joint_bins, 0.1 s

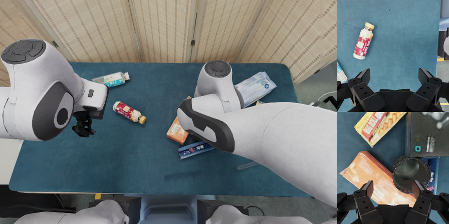R joints 15 -4 2 -148 0 144 45, 425 -129 139, 0 0 -100, -96 -29 0, 68. L joints -1 -41 0 -153 1 112 46, 329 246 304, 0 2 -100, -100 4 0, 85. Camera 124 -16 867, 39 3 -92, 4 -100 -2

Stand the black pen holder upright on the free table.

128 132 128 127 128 133 128 101 128 128 128 128 128 128 128 255
